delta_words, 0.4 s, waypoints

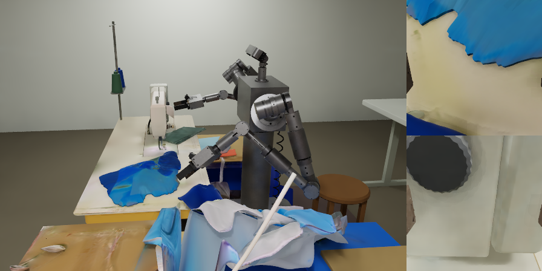R -163 572 2084, -97 20 -11, -11 -1 99, 75. L -77 638 1285, -76 64 -6, 25 37 89, 78. Camera 951, 0 34 94, 100 0 0

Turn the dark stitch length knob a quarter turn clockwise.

R right 10 up 22 near 28 tipnear 2 tipleft 12 close 2 L right 0
